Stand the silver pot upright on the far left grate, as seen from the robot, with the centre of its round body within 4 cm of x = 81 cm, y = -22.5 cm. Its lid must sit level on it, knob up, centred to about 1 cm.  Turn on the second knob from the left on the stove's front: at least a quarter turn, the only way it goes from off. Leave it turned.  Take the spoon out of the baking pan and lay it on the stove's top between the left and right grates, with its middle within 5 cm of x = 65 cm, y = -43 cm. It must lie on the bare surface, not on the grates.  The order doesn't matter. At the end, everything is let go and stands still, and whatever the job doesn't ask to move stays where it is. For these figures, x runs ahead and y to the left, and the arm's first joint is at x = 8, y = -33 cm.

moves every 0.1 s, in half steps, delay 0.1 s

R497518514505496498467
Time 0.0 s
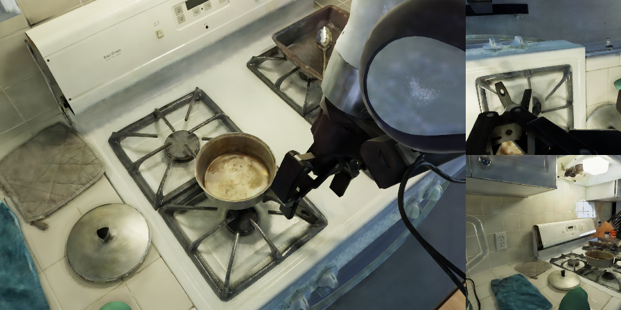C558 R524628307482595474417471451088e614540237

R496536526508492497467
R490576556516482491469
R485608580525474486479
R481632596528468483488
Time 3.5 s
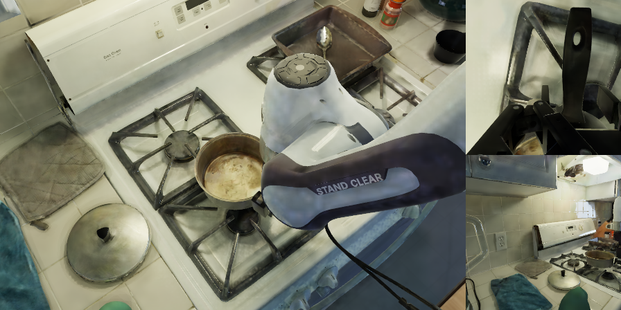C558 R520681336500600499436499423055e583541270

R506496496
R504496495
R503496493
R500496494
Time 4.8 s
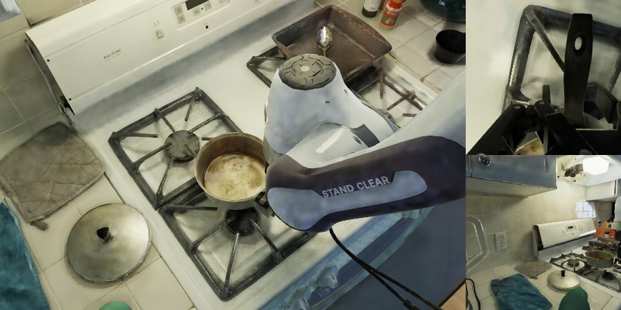C558 R521680335500600499436499423044e584541269

R499500502500500500460
R499500502500500500466
R499500502500500500475
R499500502500500500481
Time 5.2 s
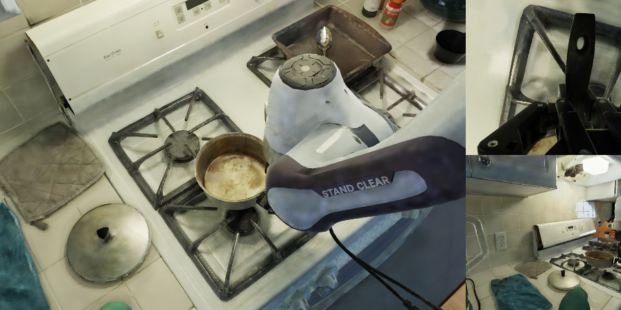C558 R521680335500600499436499423019e584540269

R499500502500500500481
R499500502500500500481
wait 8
R499478502
R499456502
R487424512
R477396521
R450406544500498500490
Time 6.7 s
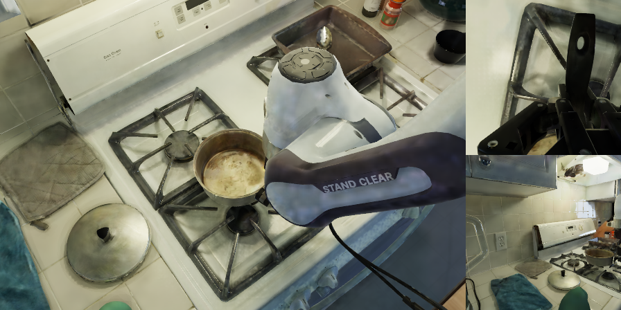C558 R520675337500600500436500423019e585540268

R427430563
R399464584
R380492600497496497490
R373514606495496496490
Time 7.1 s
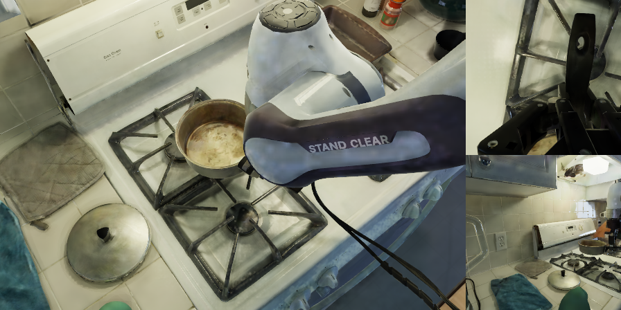C558 R509664347498600502436500423019e582542271

R374526604495496496490
R394546587495496496490
R412556568495498496490
R439570544495498496490
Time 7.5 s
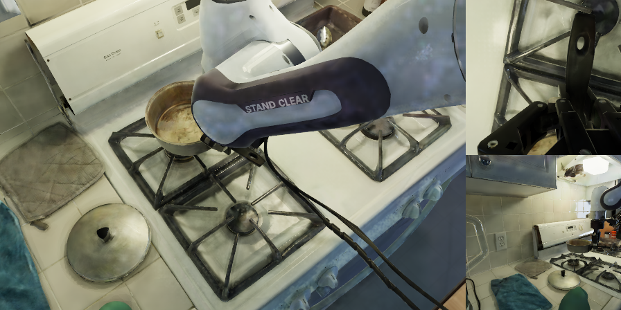C558 R495669361498600501438500422019e571549283

R459576527
R473568513
R477558508
R480534507
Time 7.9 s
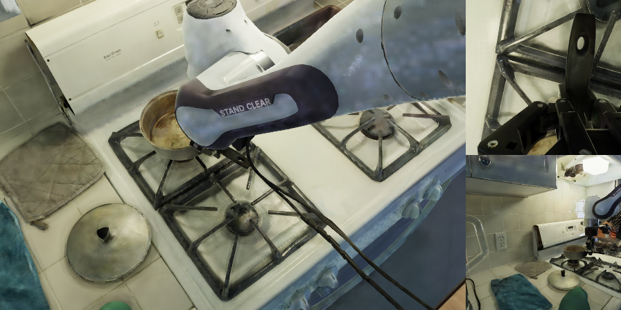C558 R492680363500600499438500422019e565555289

R481514505
R483504504
R485504500
R487504501
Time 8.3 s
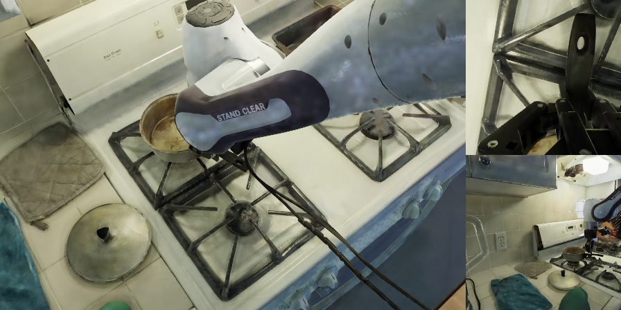C558 R491682364500600499438500421019e564557291

R487504501
R491504501
R494502500
hold
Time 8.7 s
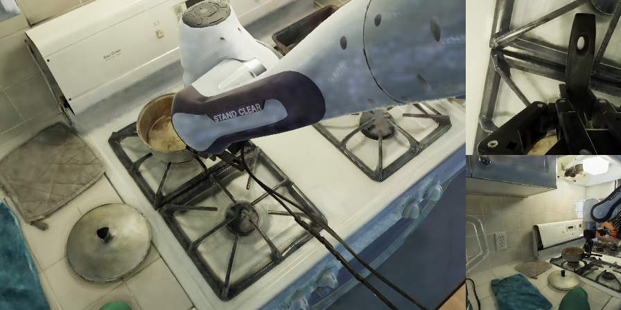C558 R489682364500600500439500421019e563557291

hold
R501502496
R503502497
R503502497
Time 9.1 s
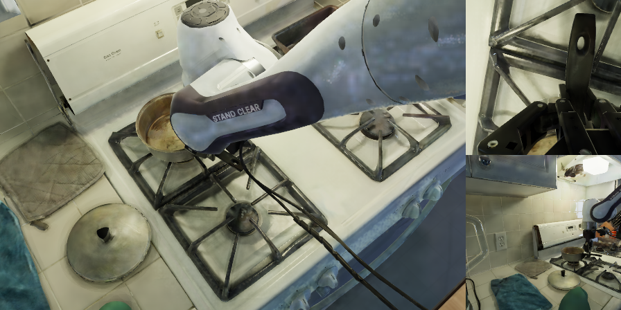C558 R489682364500600500438500421019e563557291

R503502497500500500536
R503502497500500500536
R503502497500500500536
R503502497500500500527
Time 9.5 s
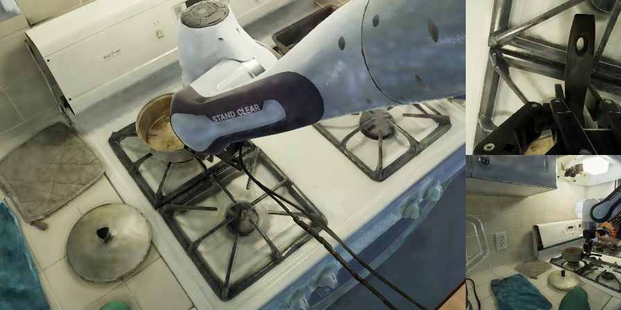C558 R489682364500600500438500421037e563557291

R504500500500500500519
R504500500500500500510
hold
hold
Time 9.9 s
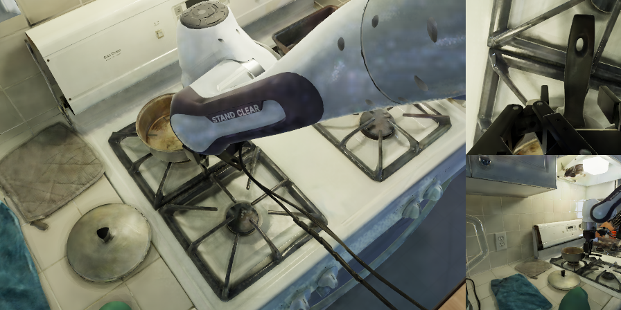C558 R489682364500600500438500421056e563557291

hold
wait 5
R499474497
R499452497
R491420490
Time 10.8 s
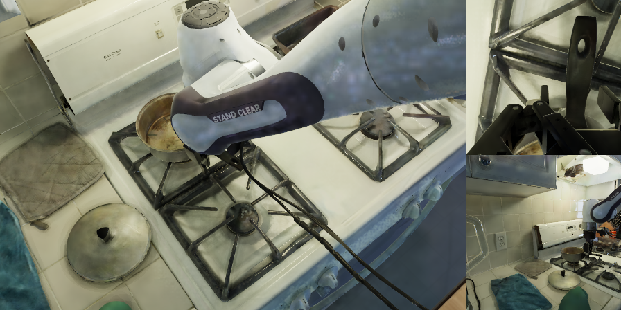C558 R489681364499600500438500422056e564556290

R487396480
R463408453501496503500
R441430431503492508500
R413462400504488510500
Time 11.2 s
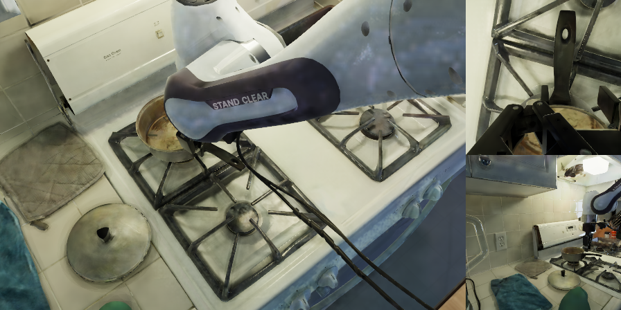C558 R484668361496600502440500420056e566553286

R399488377506486511500
R387498368509486515500
R385502367509486515500
R387498373511486515500
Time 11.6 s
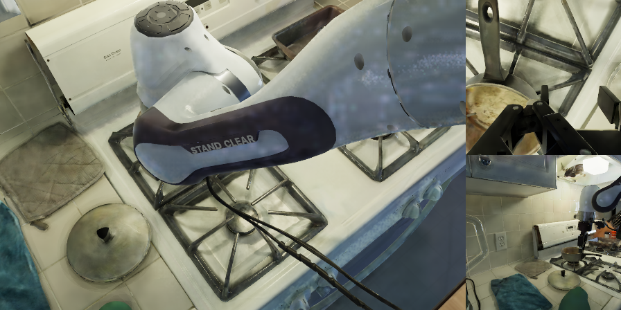C558 R466667342489599505446499416056e564551280

R388496377511486515500
R399496392509486515500
R409498405507488514500
R432500434507492509500
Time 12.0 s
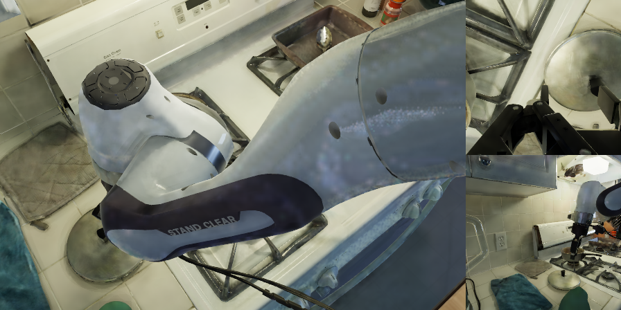C558 R450666323480598509454499411056e560551276

R447504455506494507500
R468506478
R481508494
R488506502
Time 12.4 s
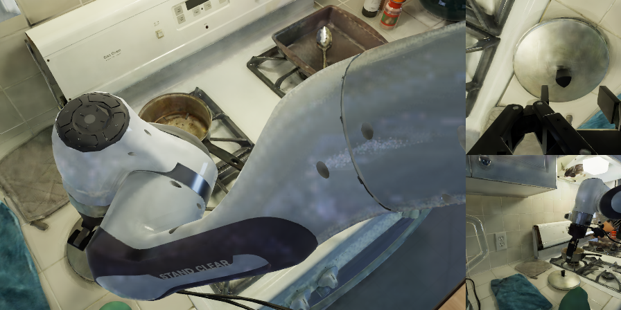C558 R445666317477597511456499410056e559551274

R491506505
R491504505
R491504505
R491504505
R491504505
R492502503
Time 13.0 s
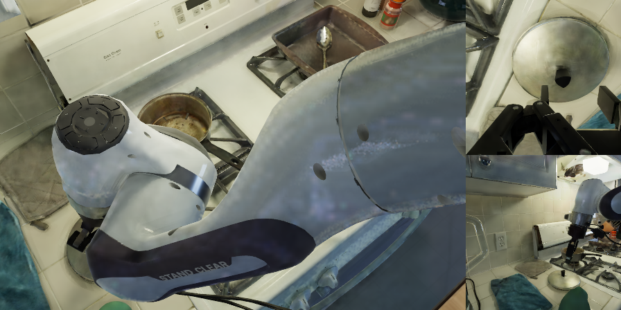C558 R444667317477597511456500410056e558552274

R493500501
hold
hold
hold
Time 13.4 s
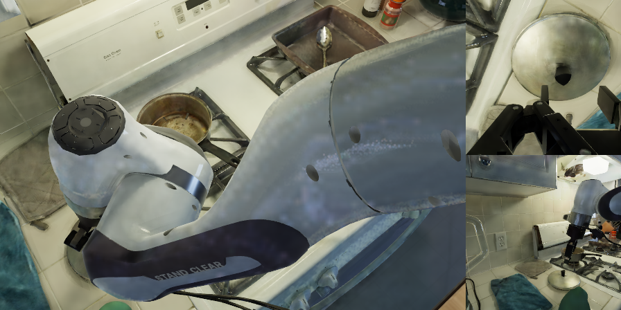C558 R443667318476597511456500410056e557553274

hold
R504500500
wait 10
R497514501
R494530504
R486552507
R478570513
R466580514
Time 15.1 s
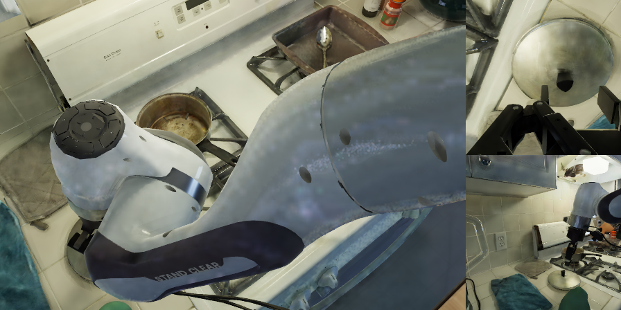C558 R444672318479597511456500410056e555555276

R458584518
R459570516
R462554515
R467530513
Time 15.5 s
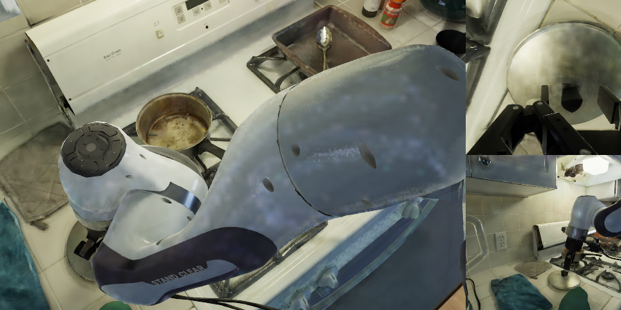C558 R442683319479597510456500410056e550559278

R472512510
R475502507
R481498505
R483500504
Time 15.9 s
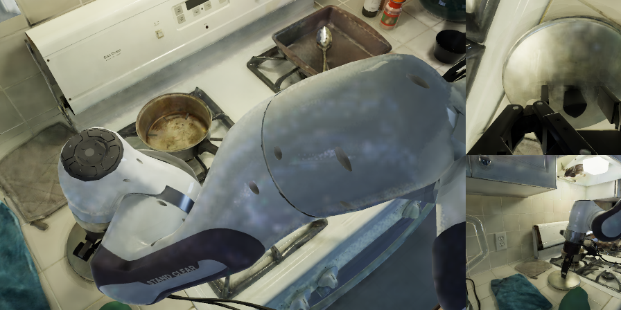C558 R440685320478597510456500410056e548562279

R486502503
R490504503
R495504502
hold
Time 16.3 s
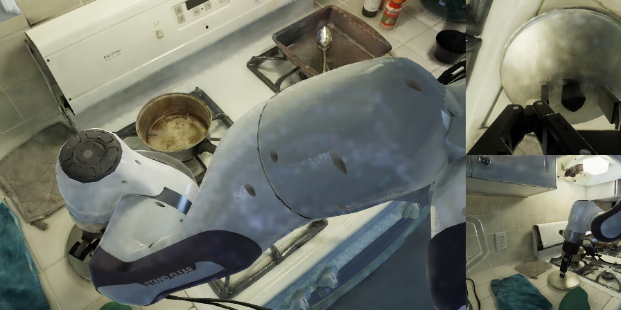C558 R438685320477597511456500410056e547562279

hold
hold
hold
hold
R503498499500500500460
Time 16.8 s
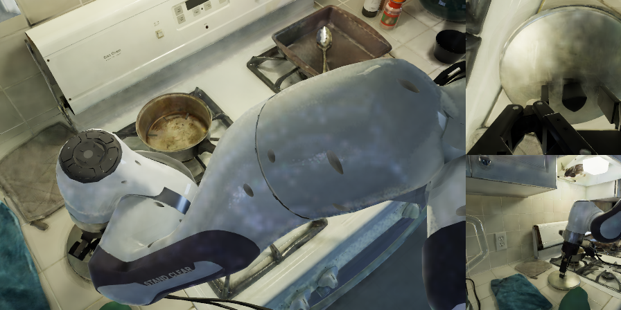C558 R438685320477597511456500410056e547563279

R503498499500500500460
R503498499500500500460
R503498499500500500460
R503498499500500500466
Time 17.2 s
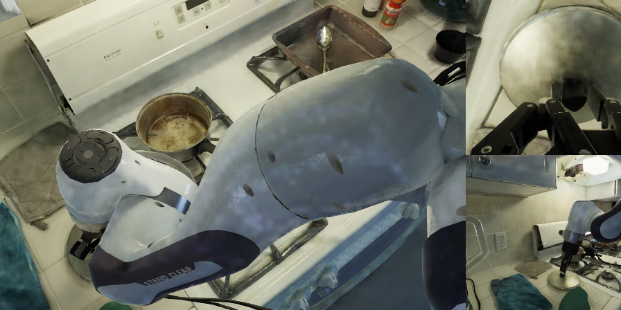C558 R438685321477597511456500410026e547562279

R503498499500500500474
R503498499500500500475
R503498499500500500475
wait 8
R503476499
R503454499
R503412499
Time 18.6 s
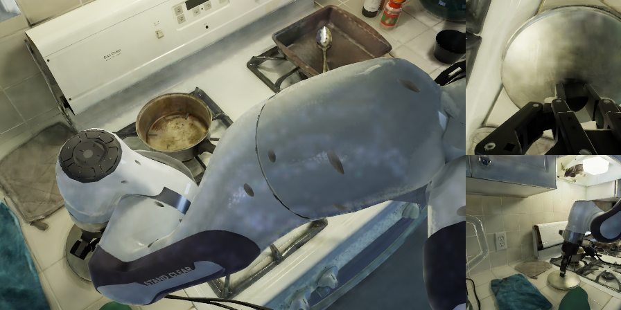C558 R438684321476596512456500410026e548561279

R507380499
R518368514
R529370531
R543408565494498498490
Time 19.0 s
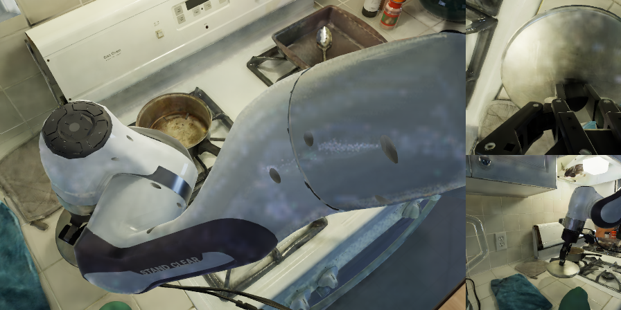C558 R439666323476596514455502411026e554556277

R554448595493498497490
R565484621493496497490
R568506637493496497490
R567510644494494500490
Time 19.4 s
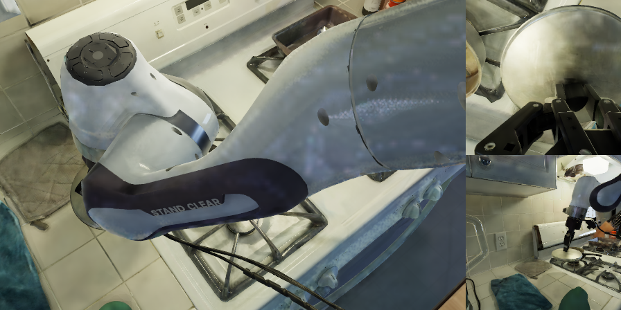C558 R449659341477596514454502411026e560553279

R562512646494494500490
R556512645494494500490
R551512648494494500490
R542512636493494501490
